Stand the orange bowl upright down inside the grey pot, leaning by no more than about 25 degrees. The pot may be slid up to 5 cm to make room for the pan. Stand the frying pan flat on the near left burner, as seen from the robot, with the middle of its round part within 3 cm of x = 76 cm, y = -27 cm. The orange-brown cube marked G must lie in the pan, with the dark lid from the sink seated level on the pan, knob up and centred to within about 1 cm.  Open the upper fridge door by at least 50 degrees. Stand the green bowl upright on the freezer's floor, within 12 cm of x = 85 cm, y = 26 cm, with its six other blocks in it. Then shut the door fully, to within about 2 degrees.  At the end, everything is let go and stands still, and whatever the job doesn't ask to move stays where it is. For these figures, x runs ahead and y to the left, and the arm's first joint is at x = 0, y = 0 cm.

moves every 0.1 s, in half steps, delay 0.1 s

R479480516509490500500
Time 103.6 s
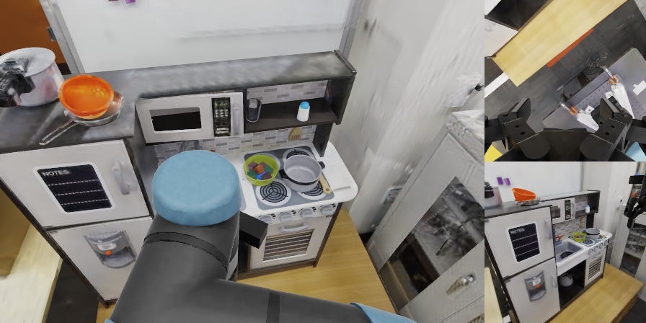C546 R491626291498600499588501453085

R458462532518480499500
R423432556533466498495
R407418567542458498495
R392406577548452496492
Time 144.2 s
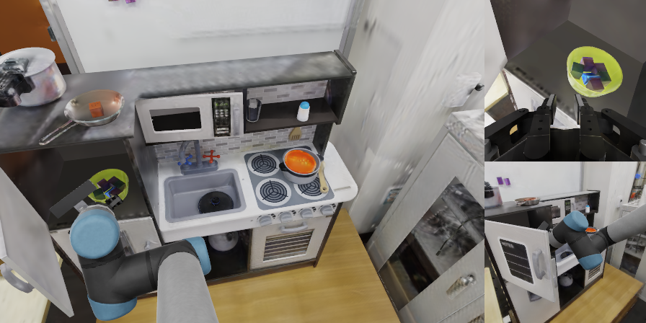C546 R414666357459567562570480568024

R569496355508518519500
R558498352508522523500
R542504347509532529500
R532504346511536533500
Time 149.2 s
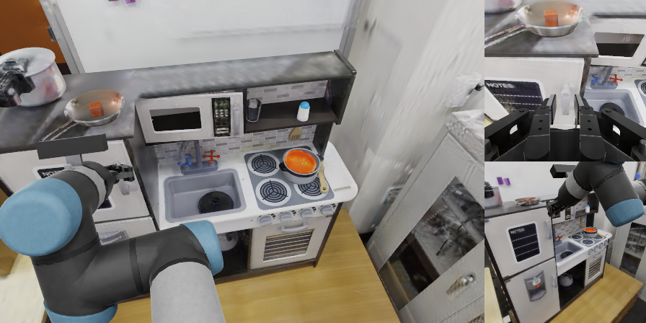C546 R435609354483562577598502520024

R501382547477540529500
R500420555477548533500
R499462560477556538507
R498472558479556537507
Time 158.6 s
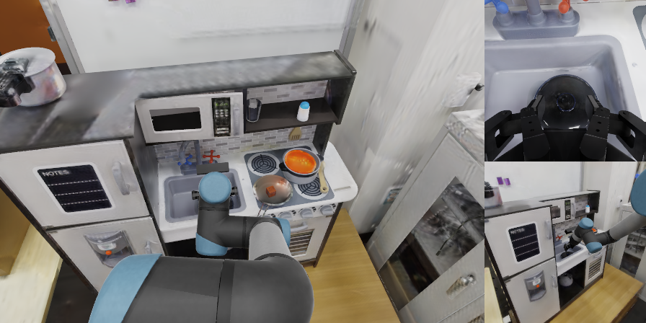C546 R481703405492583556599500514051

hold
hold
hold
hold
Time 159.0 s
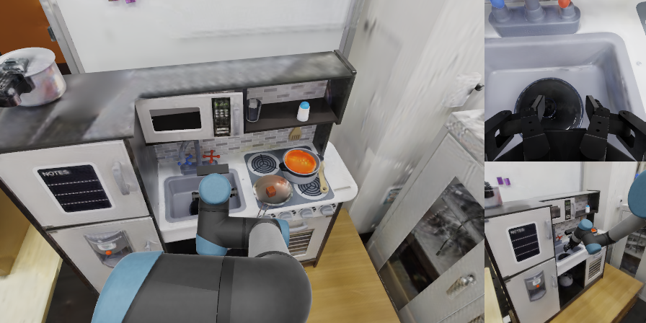C546 R481705405492583556599500514051

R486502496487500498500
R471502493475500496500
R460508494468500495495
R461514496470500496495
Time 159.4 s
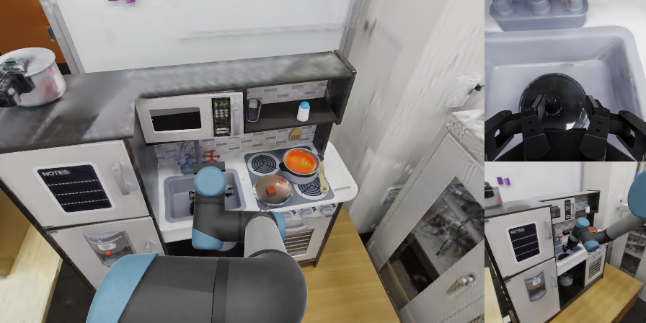C546 R477706404494589545599500514051

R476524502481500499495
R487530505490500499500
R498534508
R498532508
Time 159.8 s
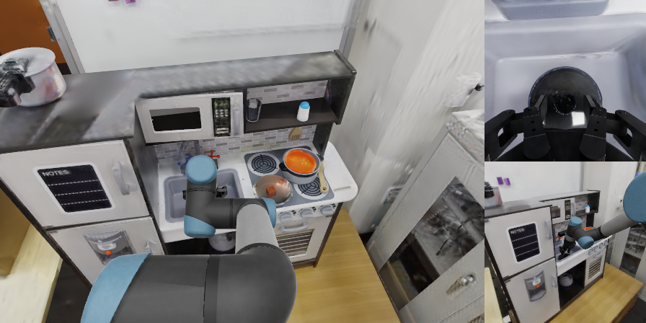C546 R473711405495593537599500514046

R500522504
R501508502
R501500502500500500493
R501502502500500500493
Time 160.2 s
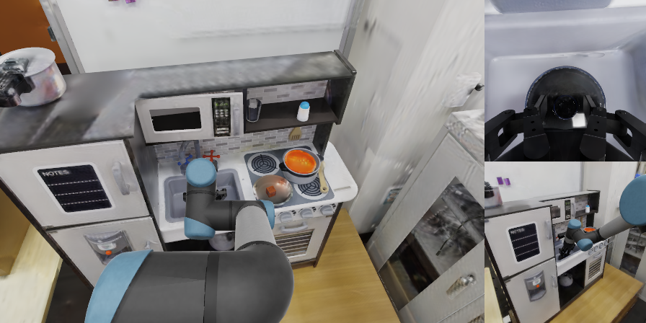C546 R473713405495593537599500514045

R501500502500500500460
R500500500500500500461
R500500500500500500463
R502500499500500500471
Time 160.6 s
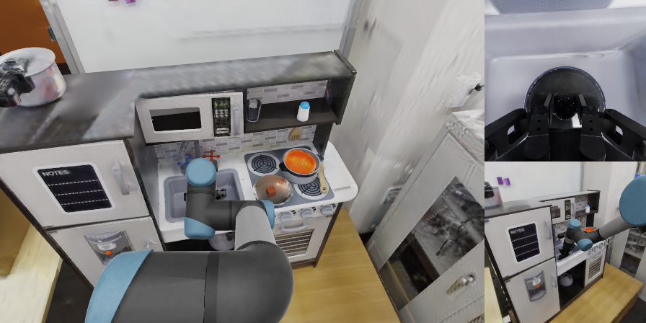C546 R473713405495593537599500514029

R502500499500500500471
R500500500500500500471
R502470499
R502440499
R502408499
R500398500
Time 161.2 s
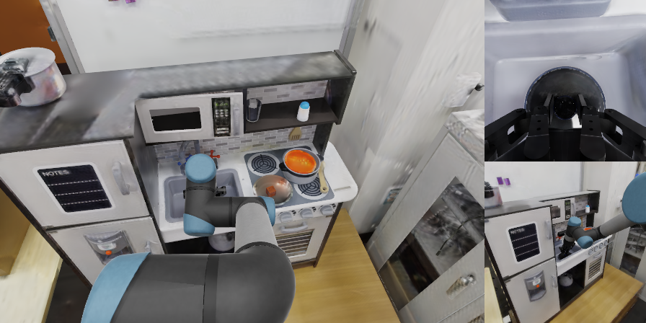C546 R473706405495593536599500514029

R511378494
R519362489
R565380485
R602408486
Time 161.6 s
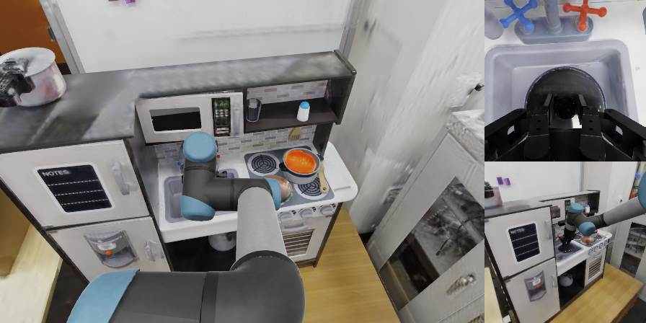C546 R477685403495593536599500514029

R641454487
R647478490
R624496494
R597496495
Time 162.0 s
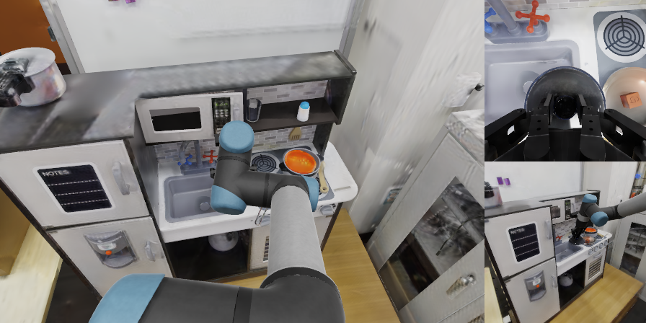C546 R502681401495593537599500514029

R549494498
R522494499
R500492500
R500492500
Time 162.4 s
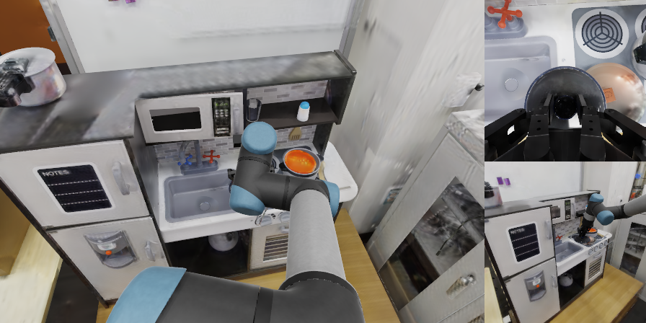C546 R508681401495593537599500514029

R500492500
R500496500
hold
hold
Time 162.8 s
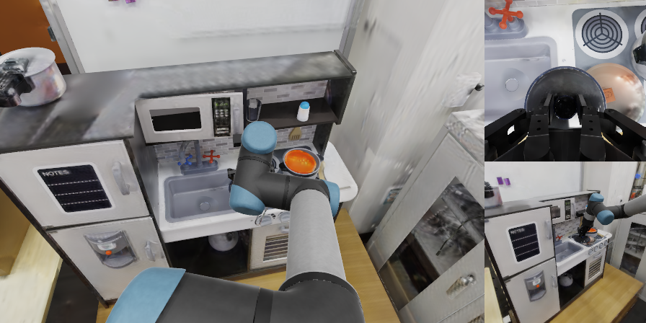C546 R508680401495593537599500514029

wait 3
R532504508
R564508517
R599518528
R609526532
R581538527
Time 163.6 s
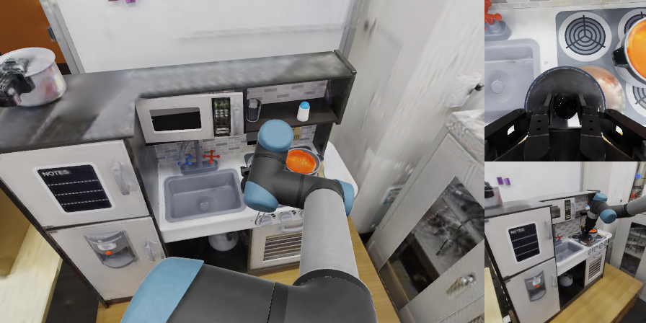C546 R522681405495593538599500514029

R545546521
R513544511
R508534507
R501520502
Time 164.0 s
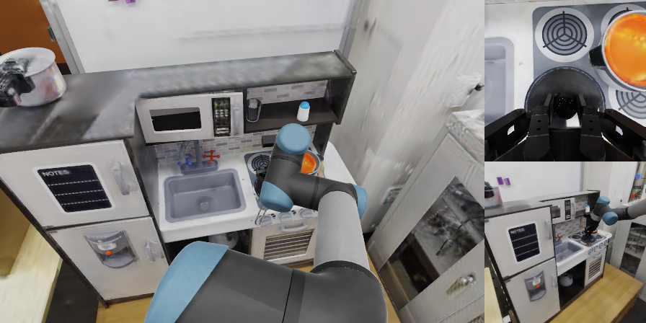C546 R528687408495593538599500514029

R500516500
R500512500498500501517
R500512500498500501517
R500510500498500501517
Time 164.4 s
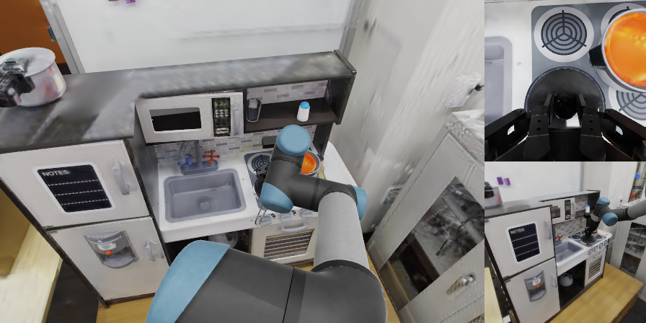C546 R528687408495593538599500514036

R500510500498500501510
R500508500
R500504500
hold
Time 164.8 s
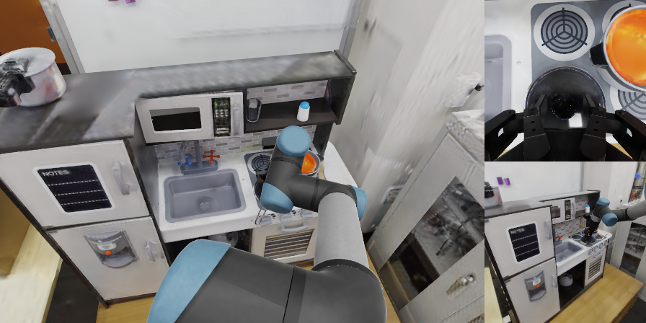C546 R528689408495593537599500514046

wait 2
R500476496
R501454493
R505422472500500500513
R510406456502500499513
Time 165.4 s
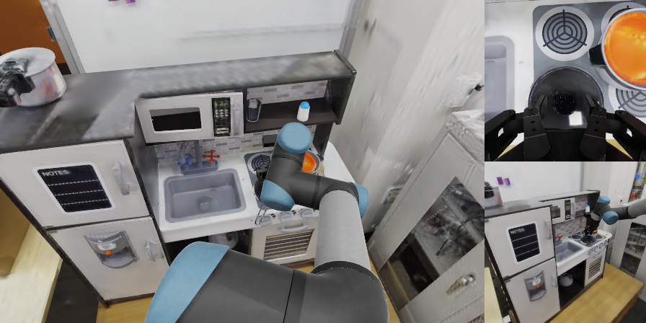C546 R528683406494593536599501514047

R513396436502500499529
R513402432502500499518
R510422440500500500525
R508440452502500499511
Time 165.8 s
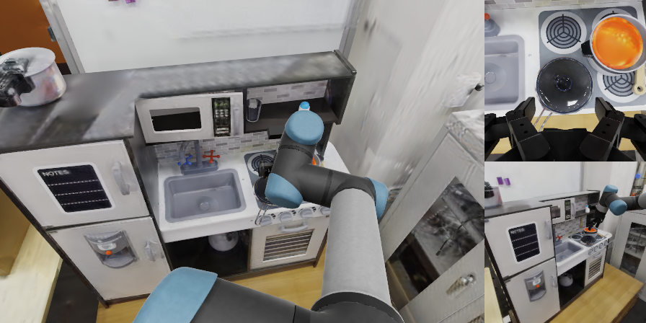C546 R531667395495593537599500514077

R504468475502500499508
R502482487
R499494498
R499494498
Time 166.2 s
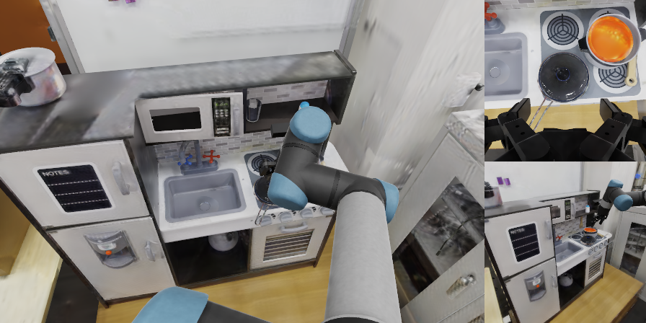C546 R531663392495593537599500514085

R499494498
R499494498
R499496498
hold
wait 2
